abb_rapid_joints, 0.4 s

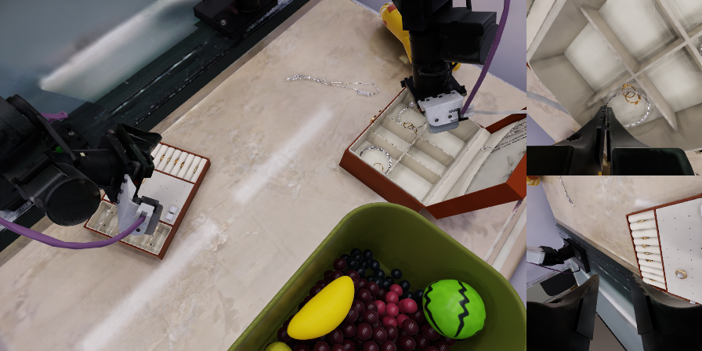R joints 5 73 40 -35 -46 23, 211 -154 125, 20 74 -64, -5 -64 -76, 39. L joints -6 125 95 -31 -2 41, 511 287 54, 48 -1 -88, -63 -69 -34, 2. Camera 543 -255 622, -30 34 -89, 75 66 0
T_ROB_R: MoveAbsJ [4.7,73.0,40.5,-34.8,-46.0,22.5], vmax, fine, tool0;
T_ROB_R: g_MoveTo 38.7;
T_ROB_L: MoveAbsJ [-6.0,124.8,95.1,-30.8,-1.9,41.3], vmax, fine, tool0;
T_ROB_L: g_MoveTo 2.3;

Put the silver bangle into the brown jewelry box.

T_ROB_R: g_MoveTo 39.5;
T_ROB_L: MoveAbsJ [-5.8,125.7,94.3,-30.1,-1.7,41.4], vmax, fine, tool0;
T_ROB_L: g_MoveTo 0.0;
